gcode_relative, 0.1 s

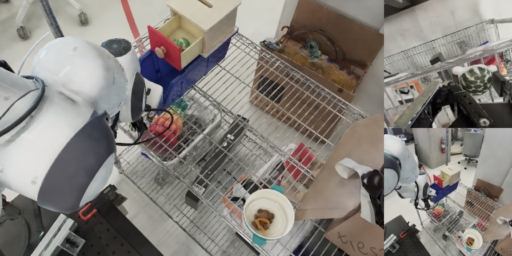R 532 267 9, 0 0 -100, 24 97 0, 51. Camera 285 -218 925, 34 35 -87, 71 -70 0

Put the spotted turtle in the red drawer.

G91 G1 X-0.3 Y-0.5 Z3.2 A0.0 B0.0 C0.0 S10.9
